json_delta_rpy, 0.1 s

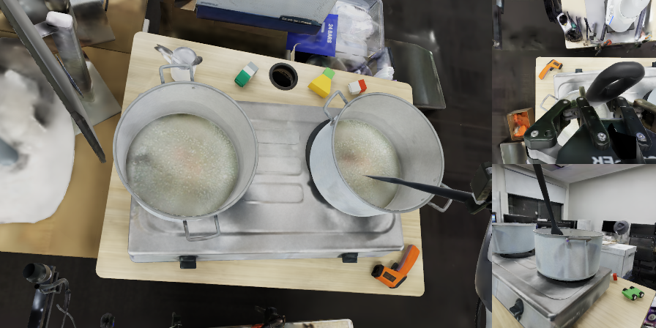R 364 -279 531, -33 -1 -94, 9 99 -5, 33. Camera 306 200 983, 24 -24 -94, -5 -97 23

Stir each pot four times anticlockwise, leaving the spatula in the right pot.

{"arm": {"position": {"x": 4.8, "y": -8.5, "z": -10.5}, "rotation": {"roll": -0.3, "pitch": 1.1, "yaw": 0.6}, "grip": 0.00}}
